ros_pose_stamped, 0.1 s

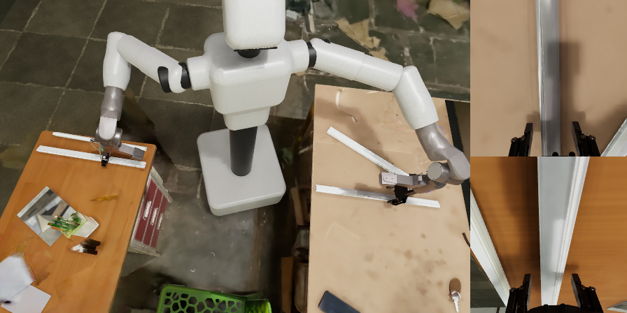R 9 -618 4, -15 -38 -91, 93 -37 0, 54. L 438 496 51, -10 -16 -98, -94 35 4, 53. Camera 616 -180 1151, -39 9 -92, 22 98 0
right_pose: {position: {x: 0.0088, y: -0.6178, z: 0.0044}, orientation: {x: 0.809, y: 0.550, z: -0.173, w: 0.117}}
right_gripper: {position: 0.0536}
left_pose: {position: {x: 0.4384, y: 0.4955, z: 0.0509}, orientation: {x: 0.570, y: -0.816, z: 0.036, w: 0.088}}
left_gripper: {position: 0.0527}

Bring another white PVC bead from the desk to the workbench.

right_pose: {position: {x: 0.0108, y: -0.6161, z: -0.0015}, orientation: {x: 0.811, y: 0.547, z: -0.173, w: 0.117}}
right_gripper: {position: 0.0542}
left_gripper: {position: 0.0538}
